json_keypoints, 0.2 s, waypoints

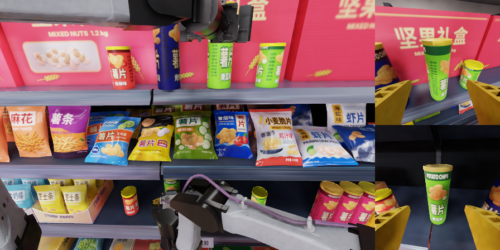R 401 96 -188, 99 10 -5, 10 -99 1, 93. L 328 -55 424, 97 -25 -5, -25 -97 -1, 93. Camera -132 -6 385, 91 5 -40, 4 -100 -2
{"right": {"points": [281.6, 84.4, -181.7, 395.2, 152.6, -188.2, 406.6, 40.2, -187.1]}, "left": {"points": [212.4, -25.0, 429.5, 314.1, -109.8, 422.9, 342.6, -0.5, 424.2]}}

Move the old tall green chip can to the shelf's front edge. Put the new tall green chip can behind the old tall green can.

{"right": {"points": [291.9, 85.9, -181.2, 405.5, 154.1, -188.5, 416.8, 41.7, -186.8]}, "left": {"points": [222.7, -27.3, 432.3, 324.3, -112.4, 425.5, 353.0, -3.1, 426.8]}}
